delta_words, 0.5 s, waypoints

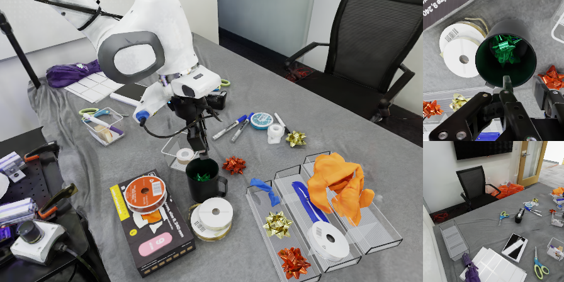R -43 462 474, 18 97 -14, 1 14 99, 30. Camera 609, -4 67 74, 100 5 0

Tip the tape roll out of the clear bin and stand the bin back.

R left 14 up 13 away 34 tipnear 14 cw 41 tipright 9 open 1
